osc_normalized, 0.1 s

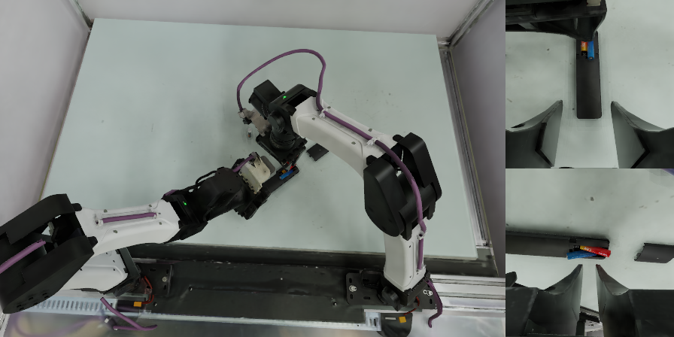R 292 -60 52, 4 3 -100, 74 -67 1, 17. L 219 17 53, 53 -65 -55, -77 -64 0, 61. Camera -27 21 821, 36 1 -93, 5 -100 1

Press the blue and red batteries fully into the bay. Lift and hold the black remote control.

[0.000, 0.000, 0.000, 0.000, 0.000, 0.000, 0.65, 0.000, 0.002, -0.003, 0.000, 0.000, 0.000, -0.34]
